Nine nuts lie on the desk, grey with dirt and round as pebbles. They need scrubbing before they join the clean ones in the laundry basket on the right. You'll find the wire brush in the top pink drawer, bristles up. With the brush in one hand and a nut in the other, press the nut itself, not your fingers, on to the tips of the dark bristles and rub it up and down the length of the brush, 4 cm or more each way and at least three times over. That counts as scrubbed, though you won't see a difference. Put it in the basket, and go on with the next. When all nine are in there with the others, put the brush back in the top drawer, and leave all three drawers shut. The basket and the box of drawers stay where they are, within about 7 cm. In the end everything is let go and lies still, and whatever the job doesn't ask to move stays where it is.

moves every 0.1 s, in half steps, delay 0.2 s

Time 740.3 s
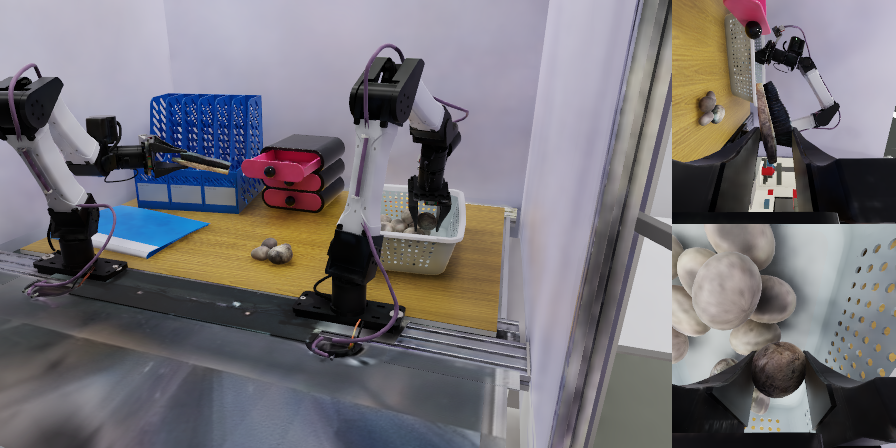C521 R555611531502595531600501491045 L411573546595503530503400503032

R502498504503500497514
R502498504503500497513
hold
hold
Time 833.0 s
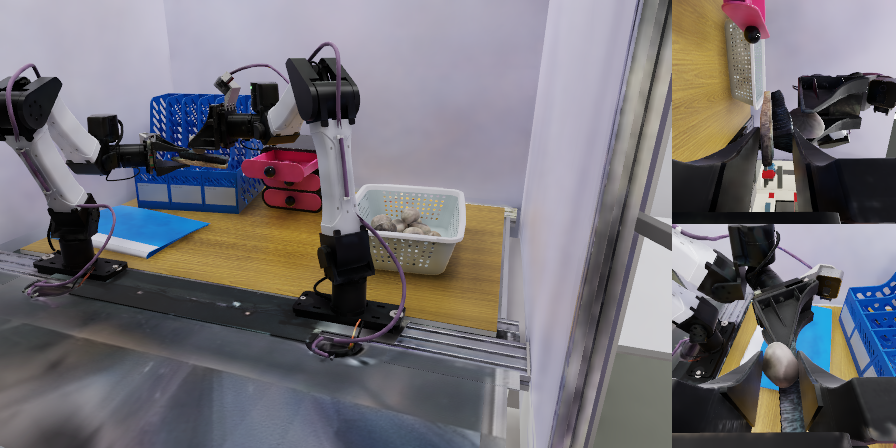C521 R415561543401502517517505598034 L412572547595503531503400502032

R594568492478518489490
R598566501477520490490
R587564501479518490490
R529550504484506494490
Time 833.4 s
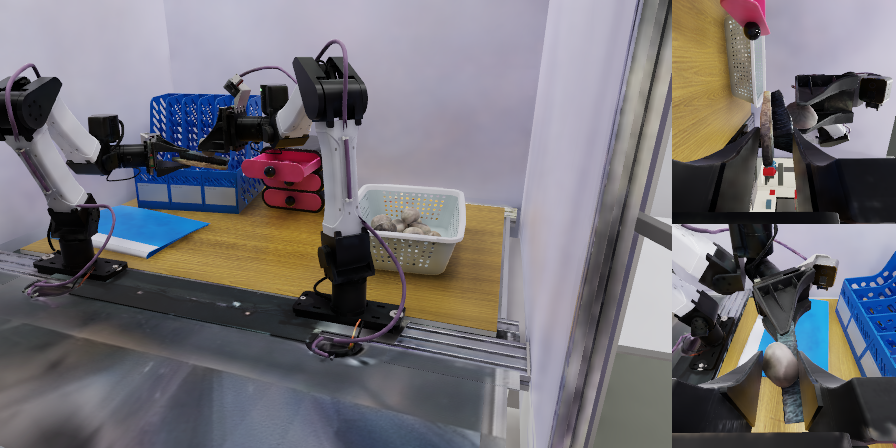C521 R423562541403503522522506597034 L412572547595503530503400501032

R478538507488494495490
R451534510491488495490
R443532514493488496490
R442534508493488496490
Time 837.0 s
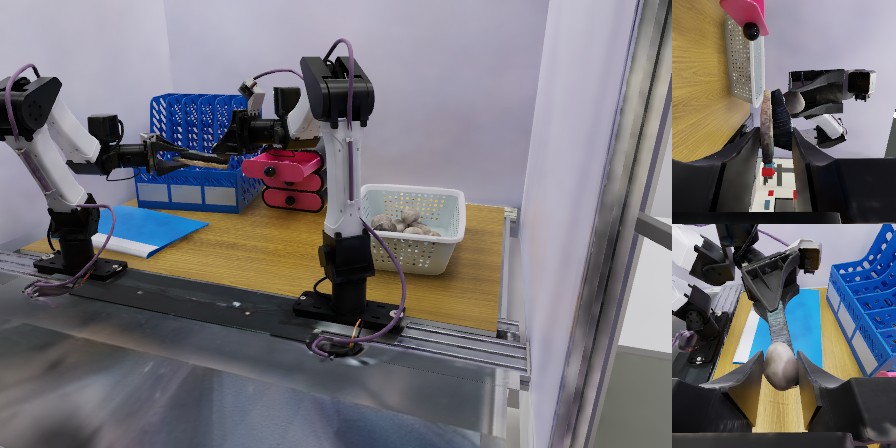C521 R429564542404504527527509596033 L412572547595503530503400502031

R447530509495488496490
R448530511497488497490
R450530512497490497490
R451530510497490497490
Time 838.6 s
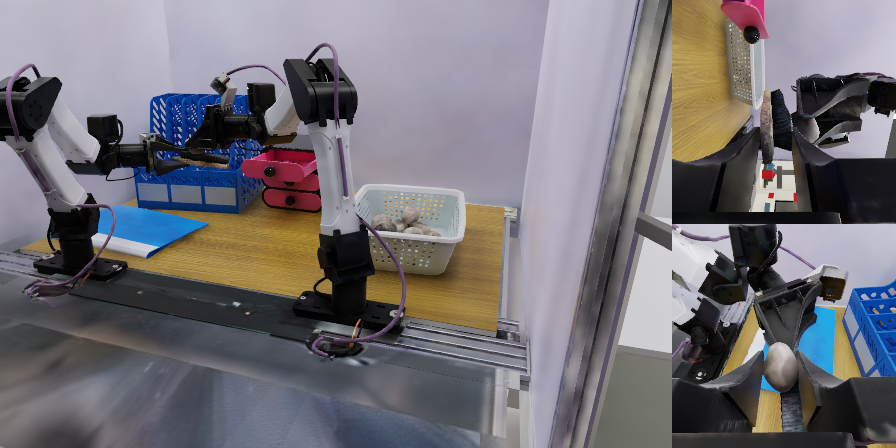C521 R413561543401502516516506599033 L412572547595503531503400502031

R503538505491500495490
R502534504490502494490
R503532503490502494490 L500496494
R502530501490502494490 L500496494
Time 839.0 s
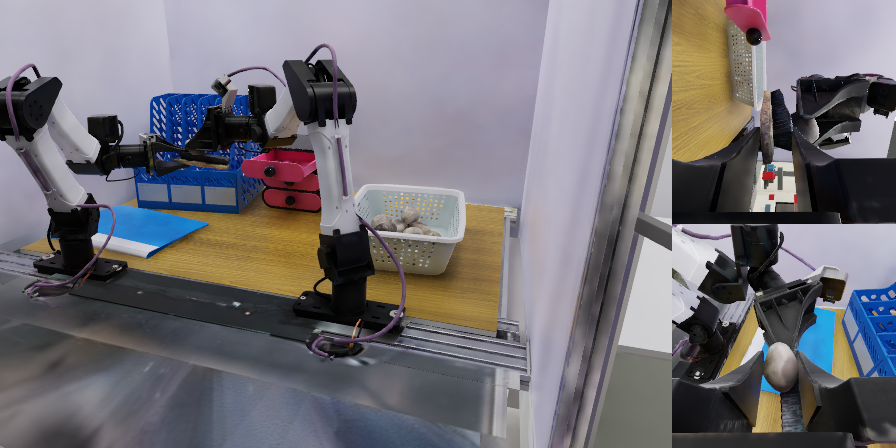C521 R413562544401501515515504599033 L412572548595504532503400502031

R502530501490502494490 L500496494
R520514501494506495490 L500496494
R538496499495510496490 L500496494
R564482497498514499490 L500496494
R588468497498520499490 L501496496
R604472503497524497490
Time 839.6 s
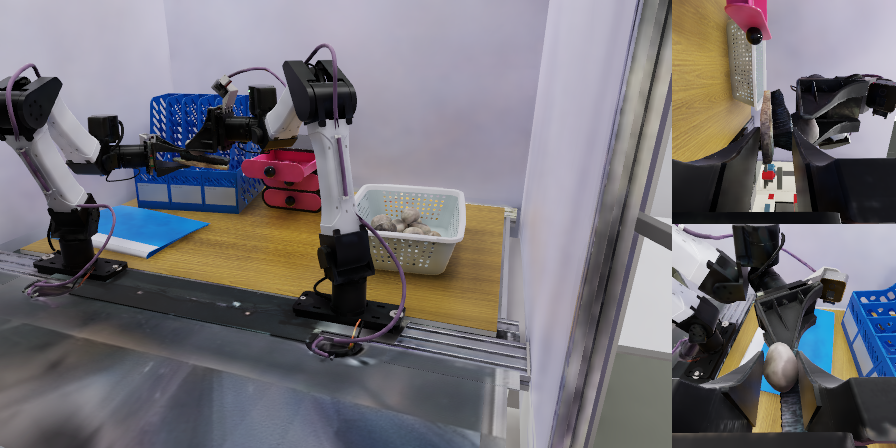C521 R414562543401500515515503599033 L412572547595504531503400502031

R604474503498524499490 L499500504
R602446496506526500490 L498502506
R603418489511526502490 L499504507
R627436467495532490490 L499504507
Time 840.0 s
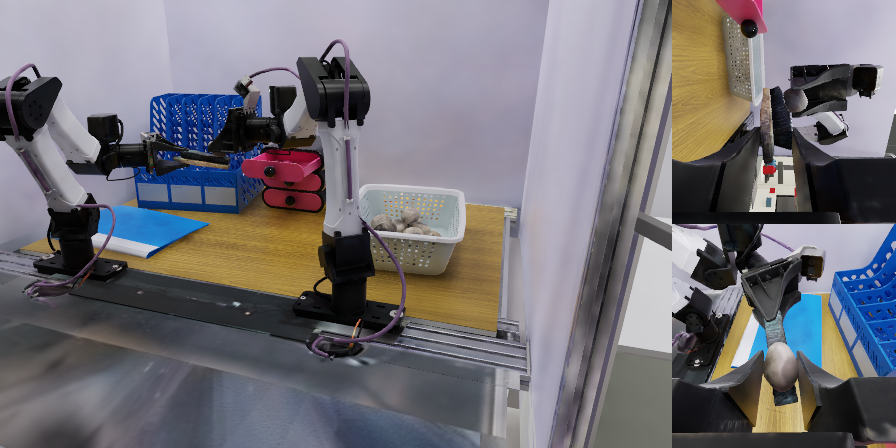C521 R428563544403504525525507596033 L412571546596502529502400501031

R645456449483538480490 L498508509
R655486426468540472490 L499510507
R656510416461540469490 L498510506
R654532415455540466490 L498510506
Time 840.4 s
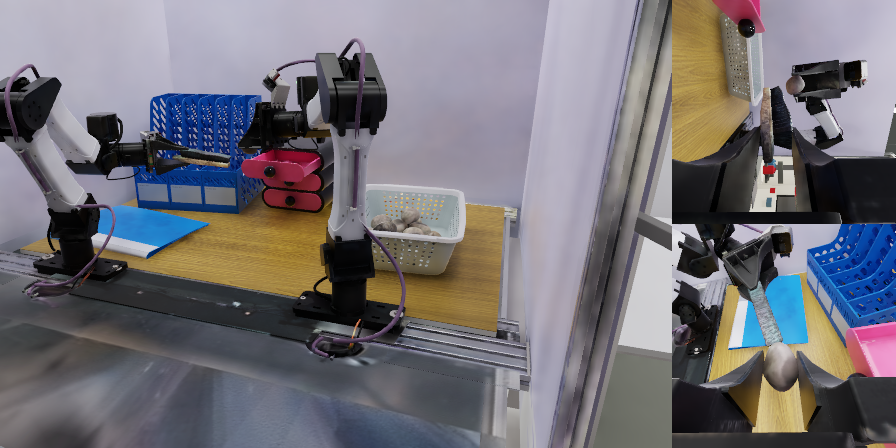C521 R449561540410513541543513590033 L412571546596502529502400500031

R653544413451538465490 L499510504
R652542415451538465490 L500508503
R649526418457538465490 L499508502
R648508425463536463490 L500506500
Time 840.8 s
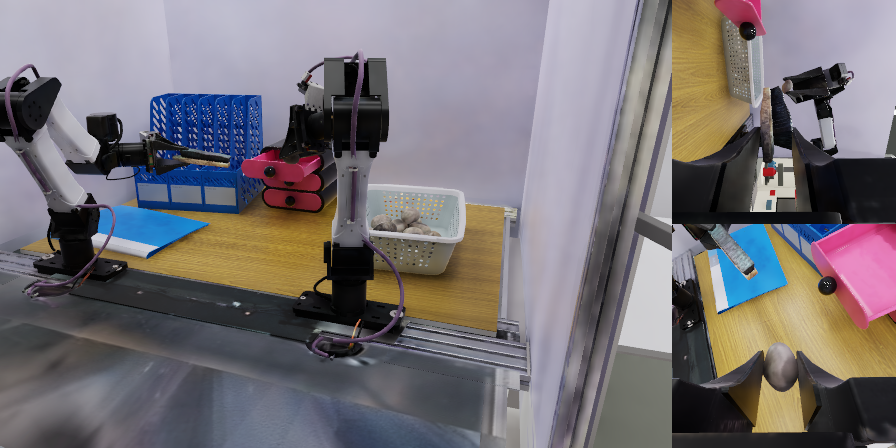C521 R474568530425538555565525572033 L412571547595502530502400501031

R648502428468536461490 L500504500
R651502433467536458490
R655510439466538457490
R661518447463540457490
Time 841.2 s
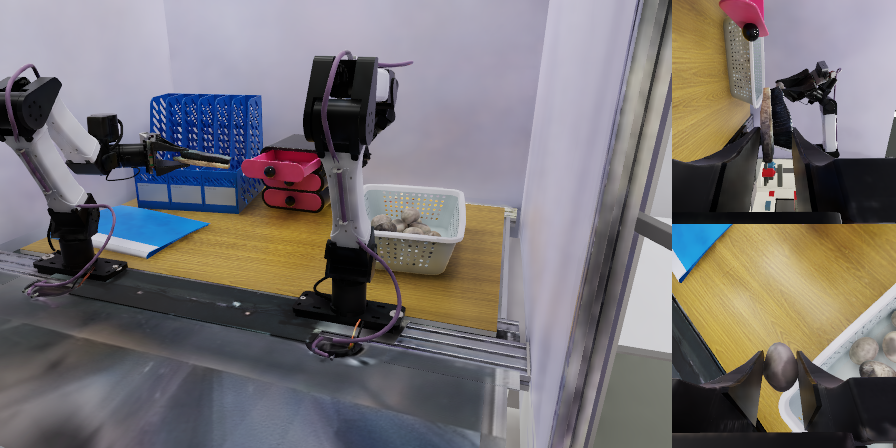C521 R499574520447563557584528547033 L412572547595503530503400502031

R668520453464544456490
R664532468470546452490
R655546481476548452490
R613568498484542457490
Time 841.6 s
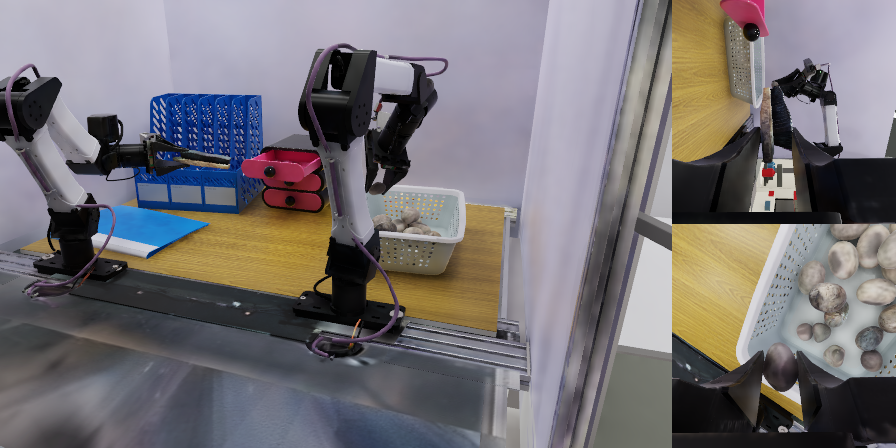C521 R524582512472583548596522519033 L412572547595503530503400502031

R583590511492538461490
R546596517495530469490
R531584525501526474490
R518556529504516480490
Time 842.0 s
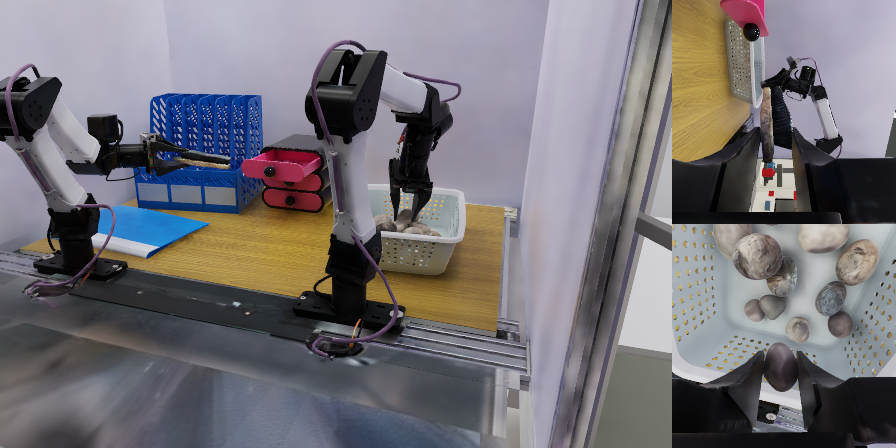C521 R537598506492594534600509498033 L412572547595503530503400502031

R510534528508510485490
R513504530511508488490
R514488533515506489490
R515478534516504490490
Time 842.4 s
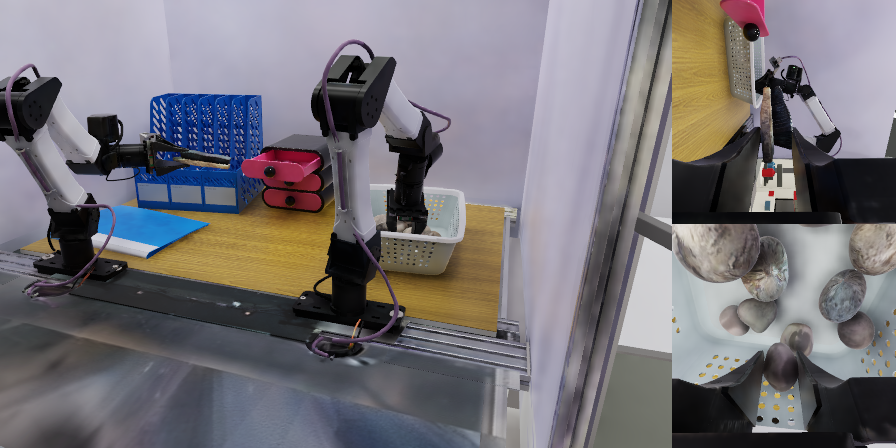C521 R537612503498596526600504492033 L412572547595503530503400502031

R512478532516504490490
R511478530514502491490
R510478528514502491490
R509476526512502492490
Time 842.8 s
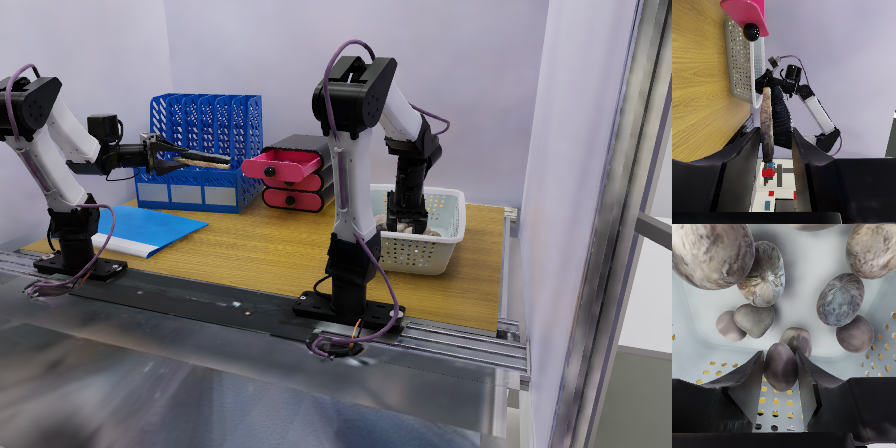C521 R538613504499596527600503491033 L412572547595503530503400502031

R508478521512502495490
R507480517510502495490
R507482514508500497490
R505488510
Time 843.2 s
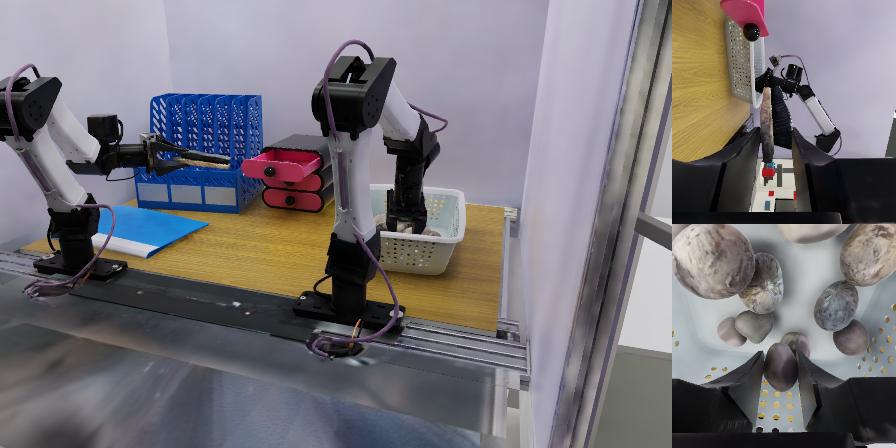C521 R538612506502595530599501490033 L412572547595503530503400502031

R503492505
R502494504
R500496503
hold
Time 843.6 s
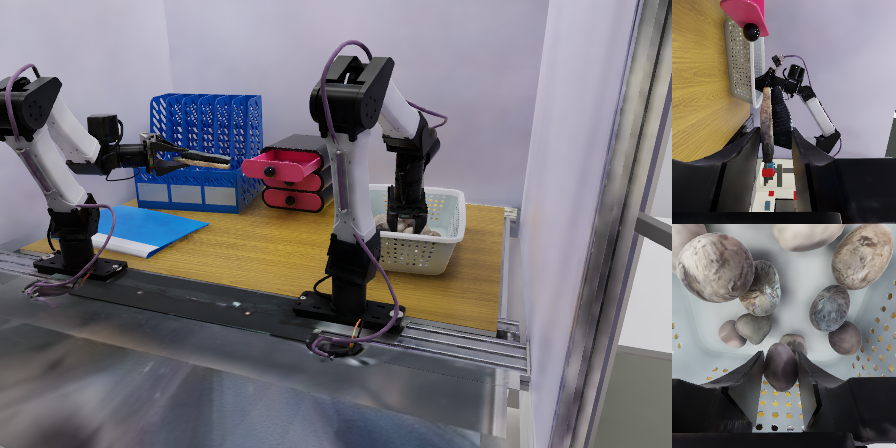C521 R539610507503595532599500489033 L412572547595503530503400502031

hold
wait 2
R498502499499500502514
R498502499499500502514
R498502499499500502514
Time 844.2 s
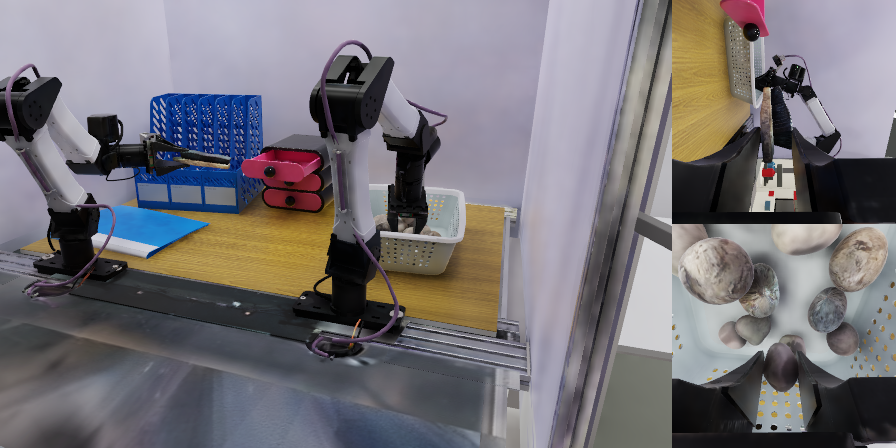C521 R539610508504594533599500489033 L412572547595503530503400502031

hold
R497502497
R497504497
R498502496
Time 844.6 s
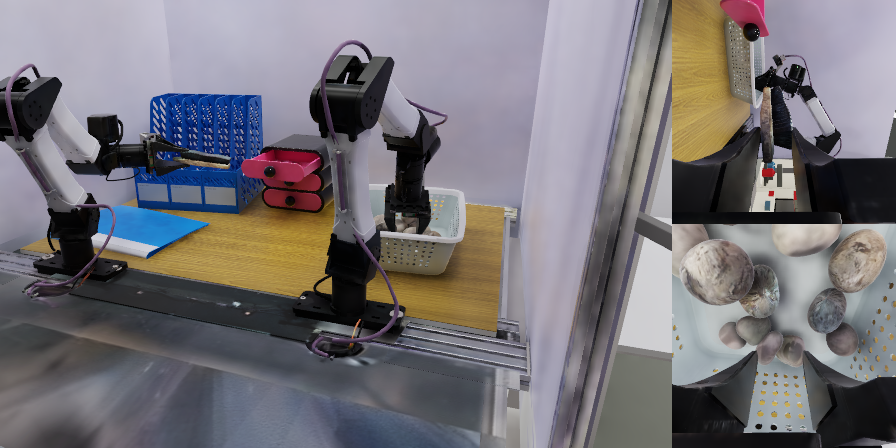C521 R539610508504594533599500490046 L412572547595503530503400502031

R479470484499482513500
R460436470499464526500
R457382476509450532500
R460344479519444533500
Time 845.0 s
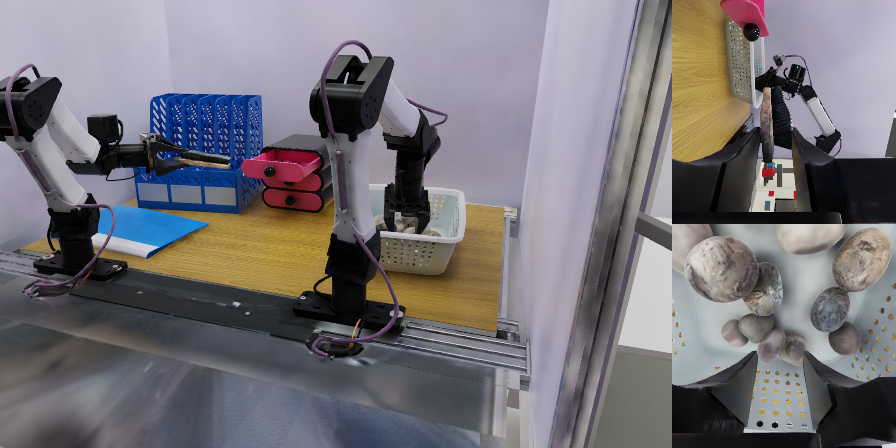C521 R538609508502595533600501491046 L412572547595503530503400502031

R446334498529442531500
R425340509533442532500
R384384529533442532500
R360418542532446530500
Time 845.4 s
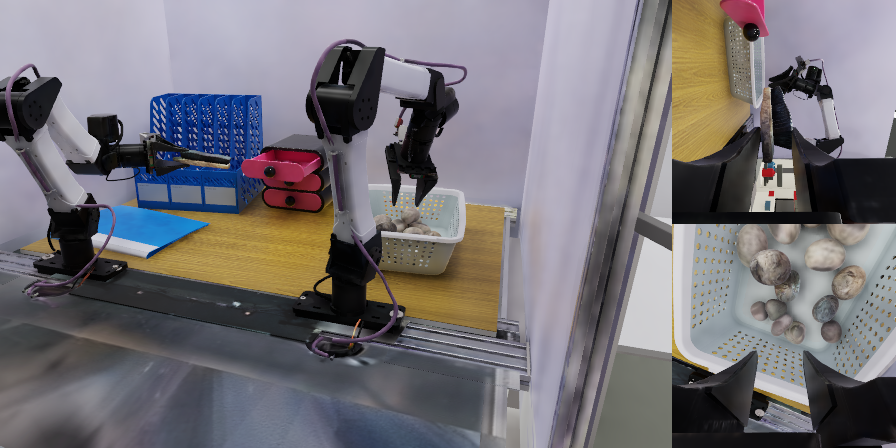C521 R537584510483589543598511516046 L412572547595503530503400502031

R332454552529446528500
R325464557529450528500
R328466560530454526500
R331472562532456528500
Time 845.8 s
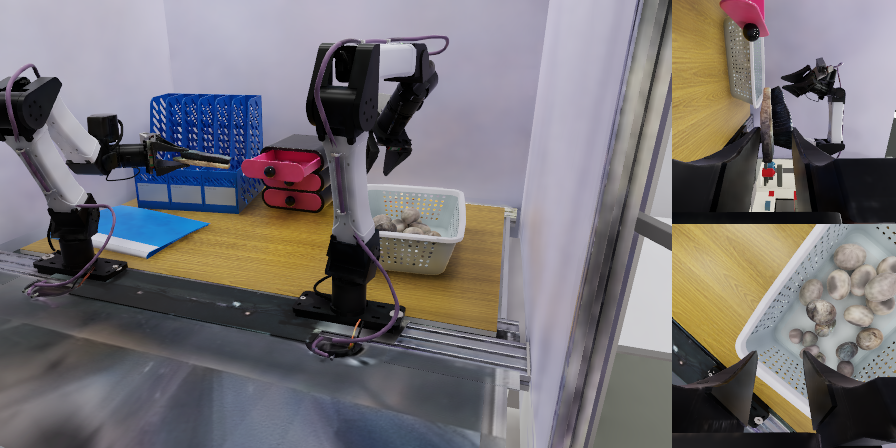C521 R517571517460579547587516546046 L412572547595503530503400502031

R330478561529456528500
R330480561529456528500
R331478562529454528500
R330482564526454528500
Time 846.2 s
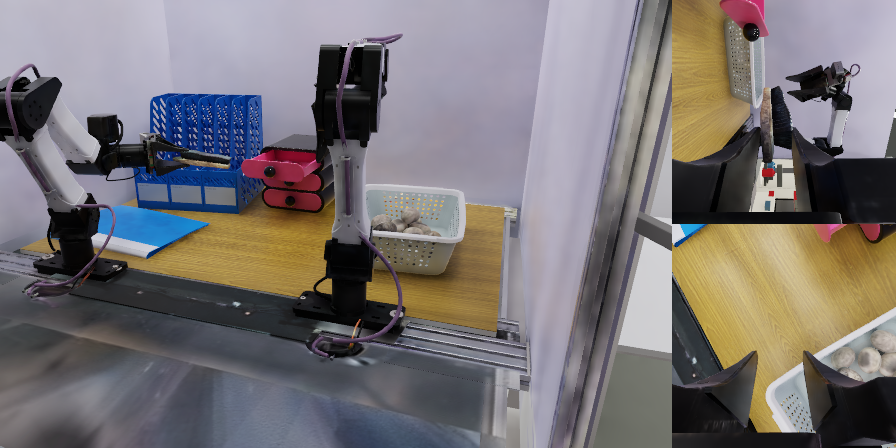C521 R494566524442568545572516568046 L412572547595503530503400502031

R331488565524452527500
R330482564527452527500
R330470564530452526500
R330462561532452528500
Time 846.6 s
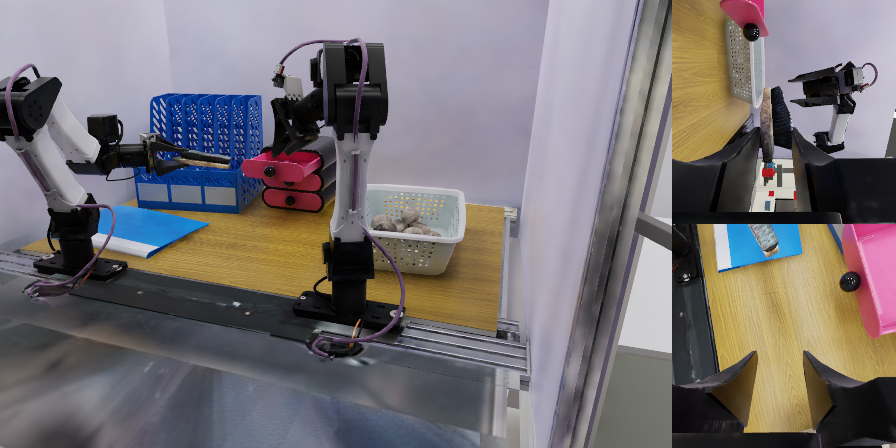C521 R464564531423555532547514587046 L412572547595503530503400502031

R345466556527454527500
R359476549524458524500
R395486538517470517500
R422490528512478513500
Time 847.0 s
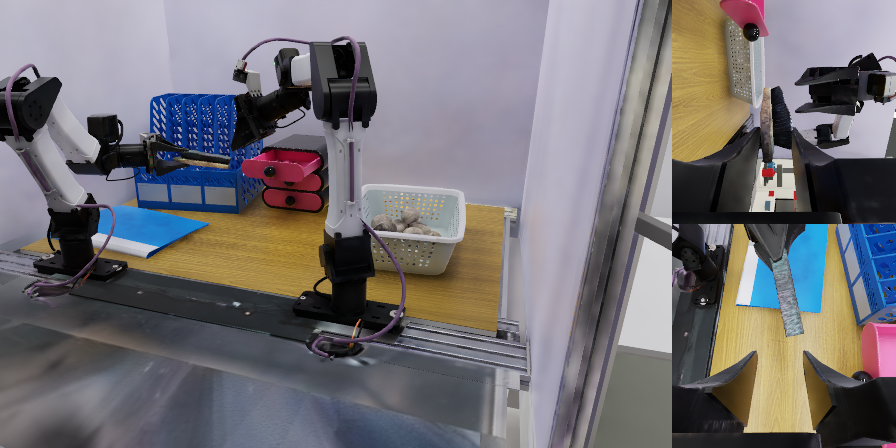C521 R439561539412544517523507597046 L412572547595503530503400502031

R456492517511486509500
R477490511509492508500
R488496508508494507500
R489498506506496505500
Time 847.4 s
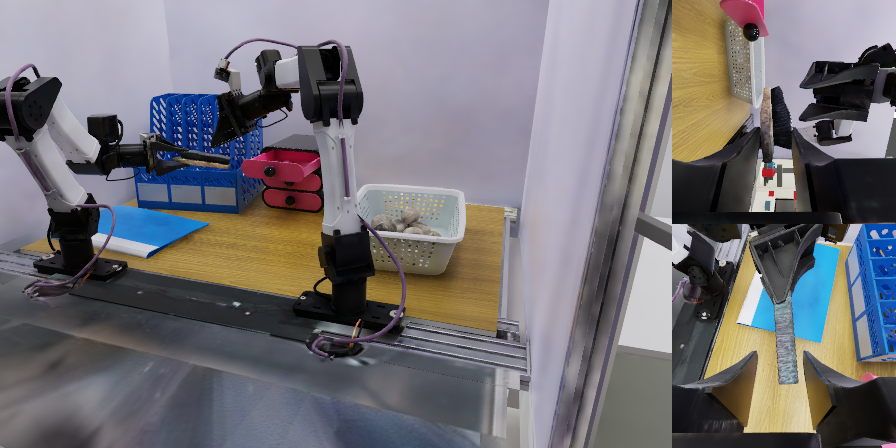C521 R428561542409539510513505599046 L412572547595503530503400502031

R489500506505496504500
R489500506506496502500
R490502505
R493504505
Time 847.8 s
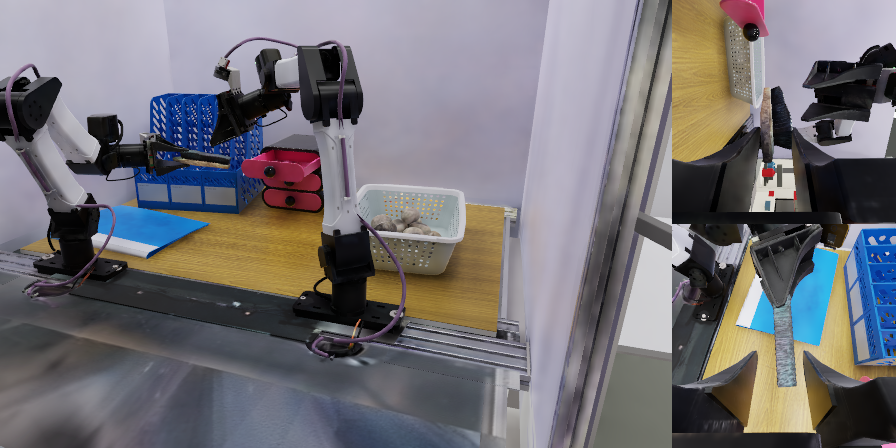C521 R428560543408538510512503599046 L412572547595503530503400502031

R495502503
hold
hold
hold
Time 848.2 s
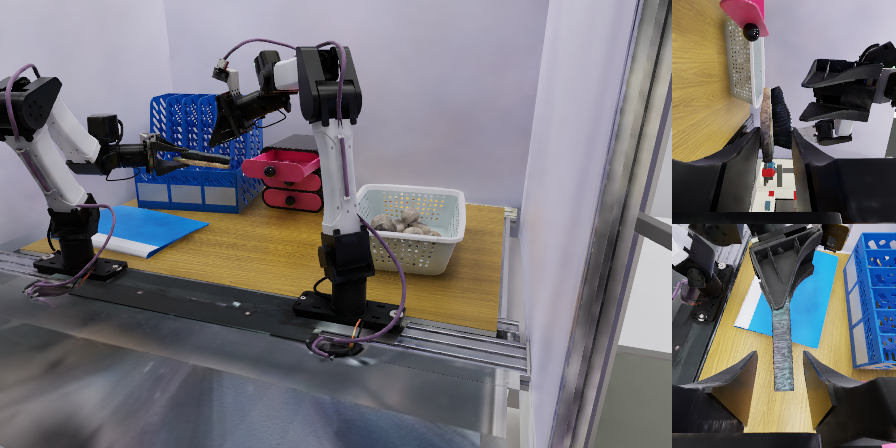C521 R427561544408537509510502599046 L412572547595503530503400502031

hold
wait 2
R492518503502498501500
R483534507506496502500
R479554506504496501500
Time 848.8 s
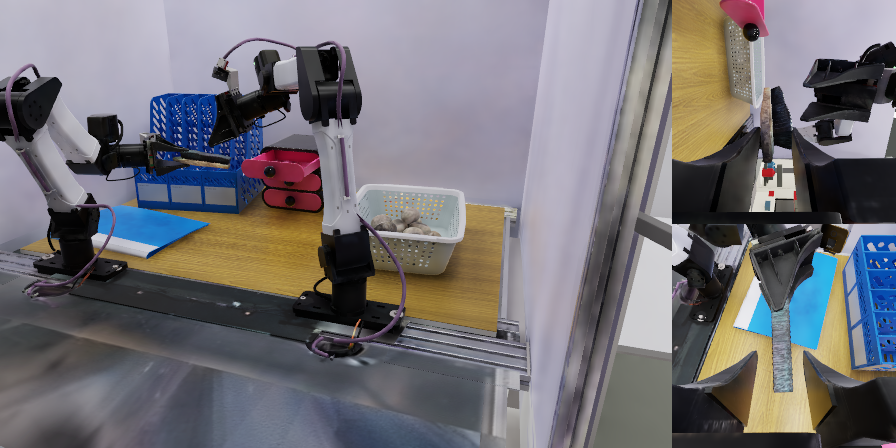C521 R427560544407537509510501599046 L412572547595503530503400502031

R480576501498494499500
R489576498493496496500
R494564495493498496500
R501542493494500498500
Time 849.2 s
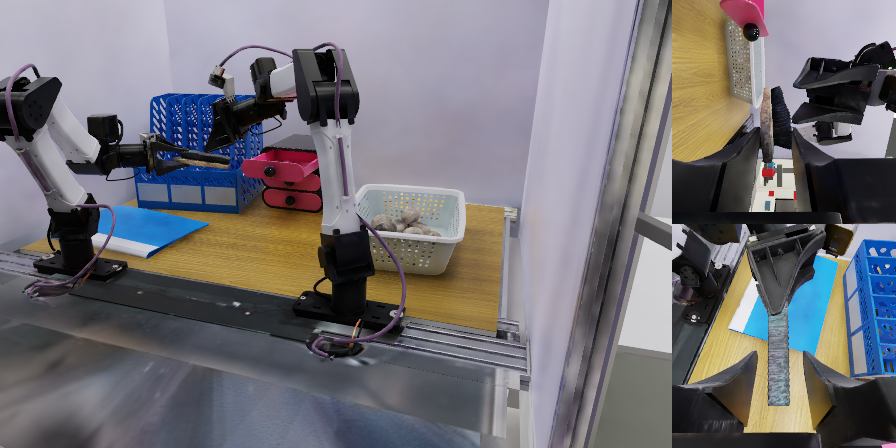C521 R423565545407536508508499600046 L412572547595503530503400502031

R502526491
R504518493
R504518493
R505520491494500498500
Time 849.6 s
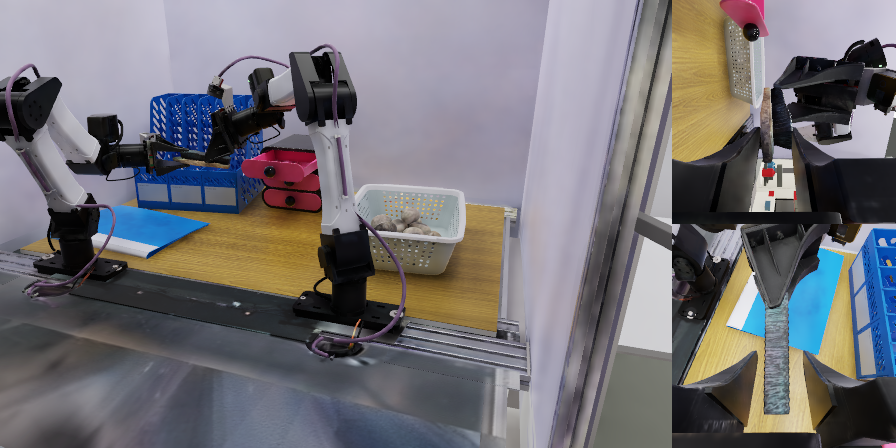C521 R422570545407536507507499600046 L412572547595503530503400502031

R505520491494500498500
R505516491494500498500
R504510493
R503502497
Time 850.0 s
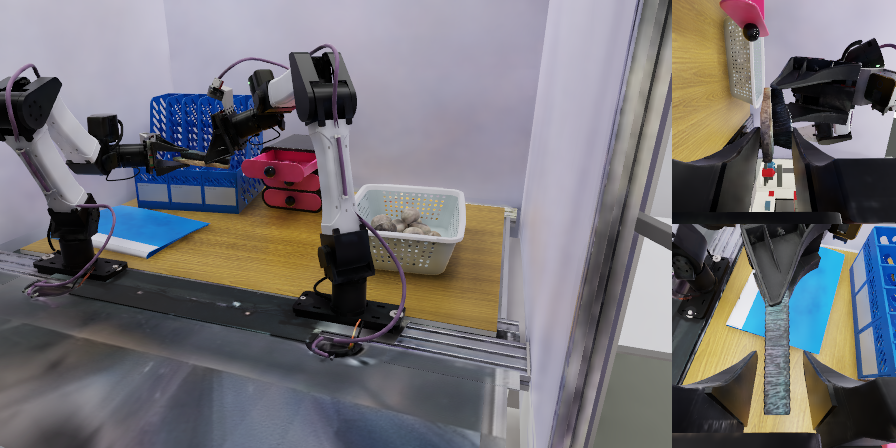C521 R422571545407536506507500600046 L412572547595503530503400502031

hold
hold
hold
hold
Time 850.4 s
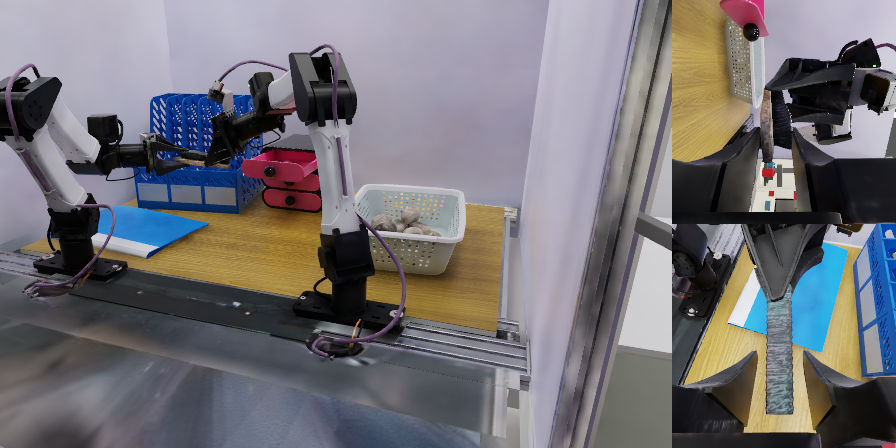C521 R423572544407537506507501600046 L412572547595503530503400502031

hold
R501498498500500500460
R501498498500500500460
R501498498500500500466
R501498498500500500477
R501498498500500500477
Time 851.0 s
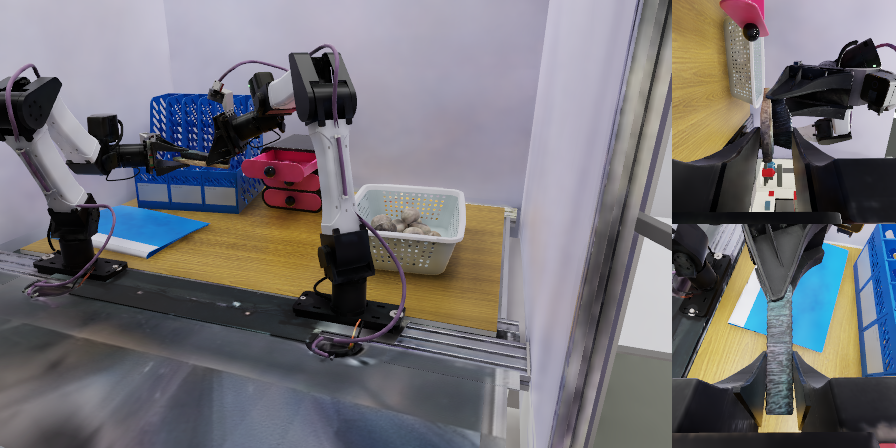C521 R423572544407537506507501600024 L412572547595503530503400502031

R501498498500500500477
L500500500500500500528
L500500500500500500528
L500500500500500500527
hold
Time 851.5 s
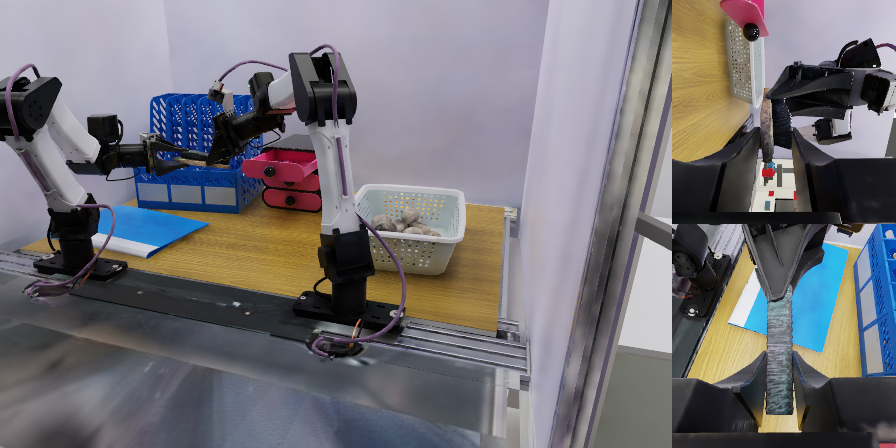C521 R423572544407537506507502600024 L412572547595503530503400502043

hold
R499496502
R499496502
R505494497 L480502483498508499500
R511494494 L459504464496514499500
R523494486497500497490 L438504459496512499500
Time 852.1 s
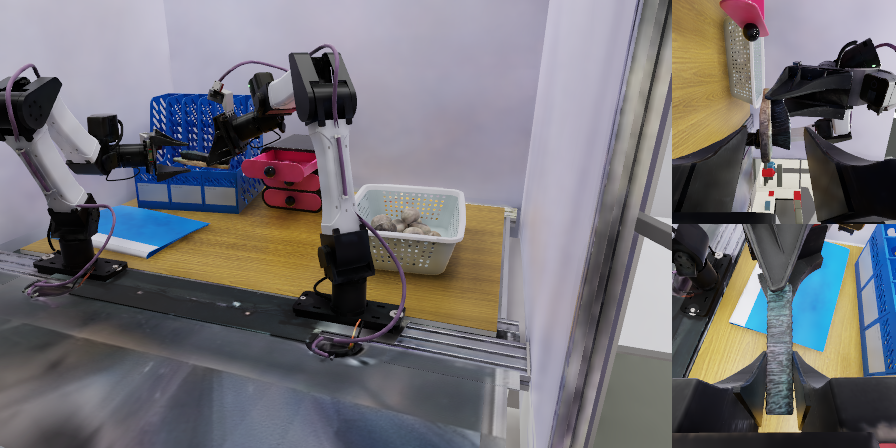C521 R423572544407537505507502600024 L412572547595503530503400502058

R530494478495498496490 L430504455496510499500
R543466482494502495490 L443514468494502500500
R555444489492504493490 L457528486489496501500
R580424524494510492490 L496548505497484524492
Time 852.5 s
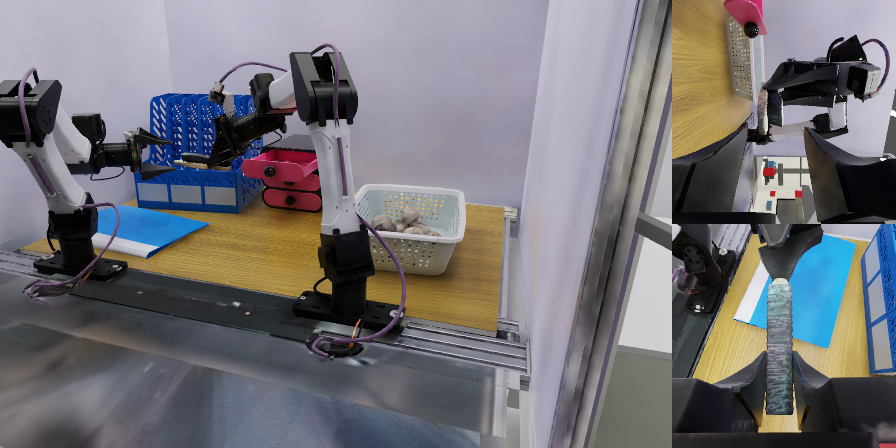C521 R424573541408539504506504600024 L402570545595502532502400500058

R596404560501514493490 L525562520509474545492
R618426590502516494490 L555548537533466569494
R629476605497516492490 L567536554550460583500
R631530615488516489490 L571530562557454587500
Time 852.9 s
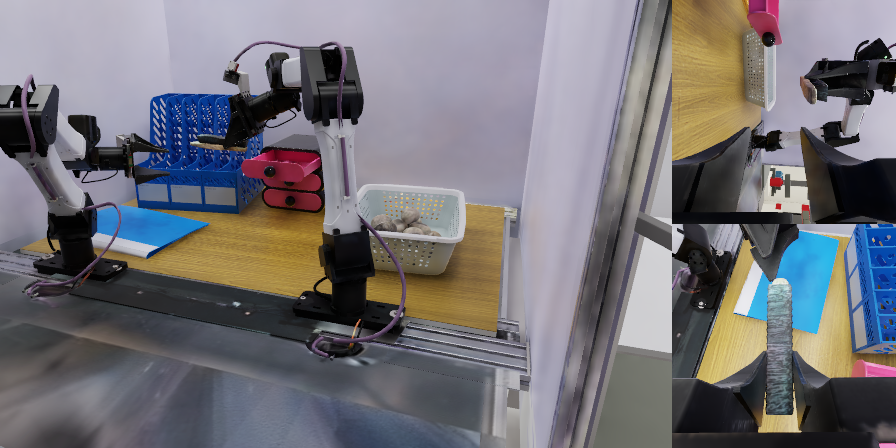C521 R434562545409541508511505599024 L399575546592508539508400500051

R629550620484518488490 L566524571560448587500
R608558608494514492490 L565518568562448584500
R587556595502512494490 L563508568565448581500
R550566546498506499490 L565504568565450581500
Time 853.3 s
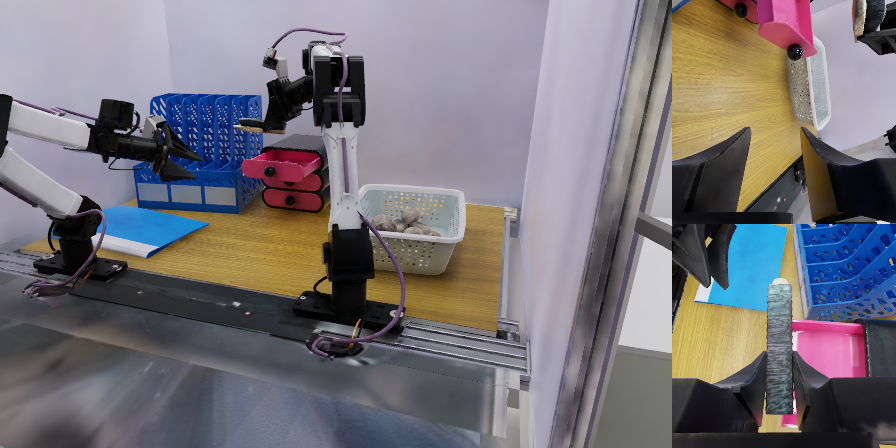C521 R455556565412543521524500597024 L416578547583527549543413476051

R521566521496502499490 L567500564566452579500
R503550508 L571490559569456576500
R499526507 L576478553571460570500
R496500510507498501490 L578470547565466559500
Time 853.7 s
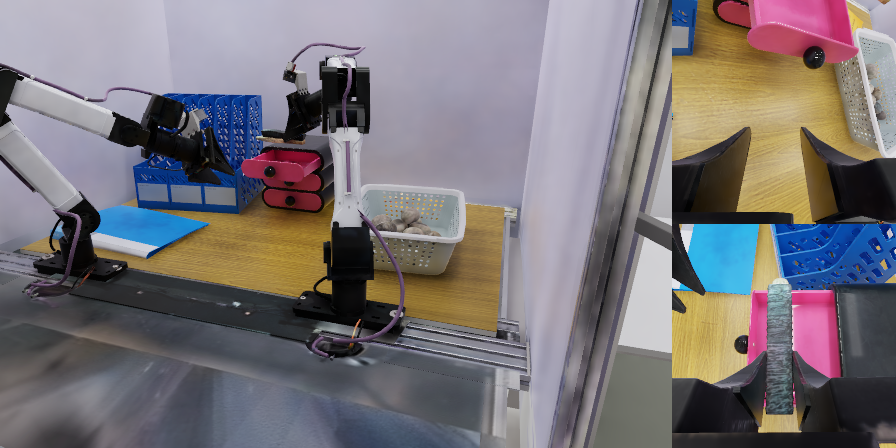C521 R466566575415546525530503595024 L435585550560543567578452461051

R498498509507498501490 L578474539557472553500
R499500507 L560476529541480536500
R499500504 L551478518530488524500
L525474514519490509500
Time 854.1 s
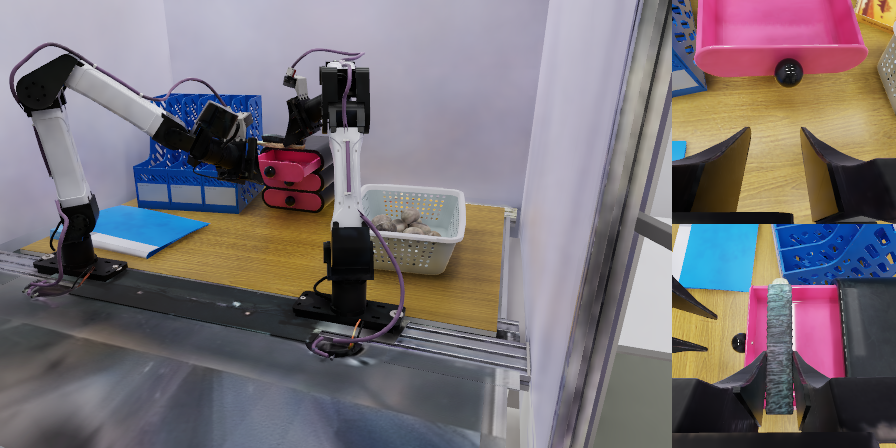C521 R466568576415546526530503595024 L451587553541539582591491459051

L512472511513492503500
L502472510510492501500
L505472507508494499500
L505474507507496498500
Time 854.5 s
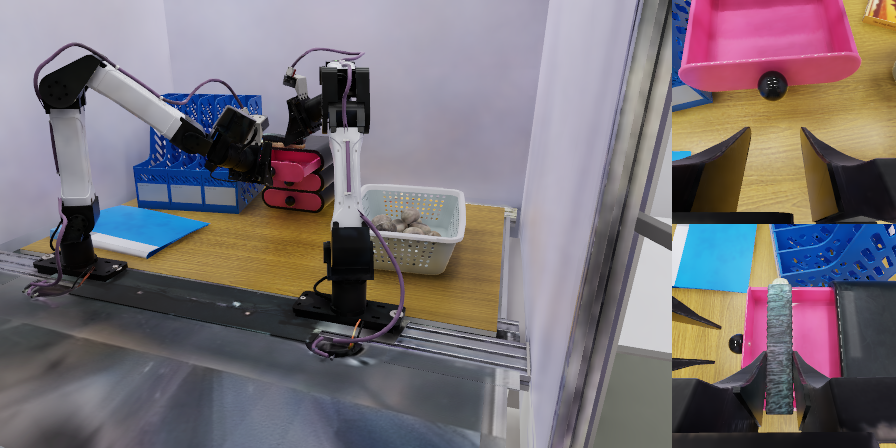C521 R466568576415546526530501596024 L455588554536536586592501461051

L505478504507498498500
L506482502
L504488501
L503492500
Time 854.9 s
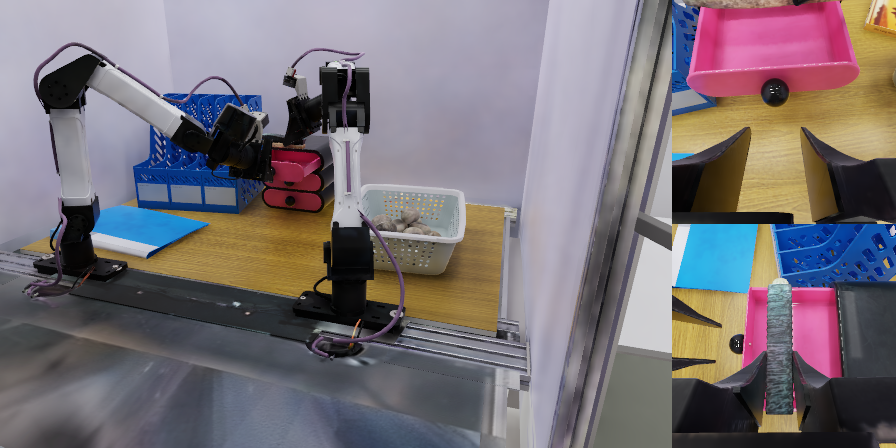C521 R466568576415545526529501596024 L455586555535533588593502462051

hold
hold
hold
hold
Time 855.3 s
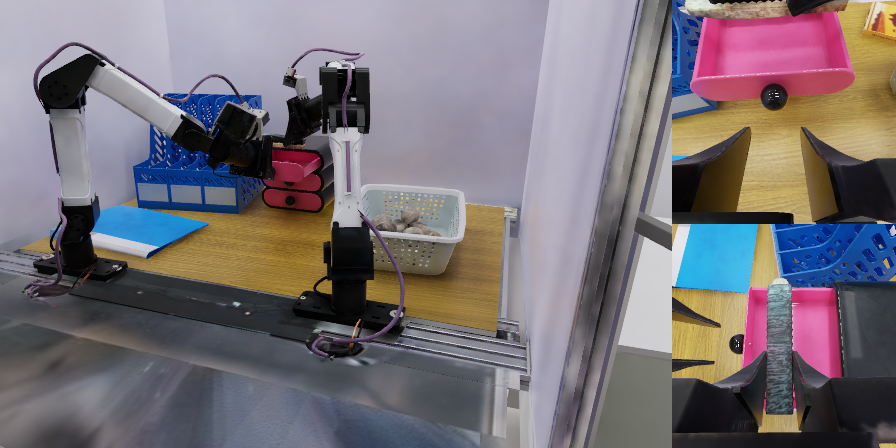C521 R466568576415545526529501596024 L455584555535532588593502463051

R498522511504502501490
R496542523510506501490
R493562517507504501490
R494550513510504501490
R495518512514504499490
R495504509514504499490
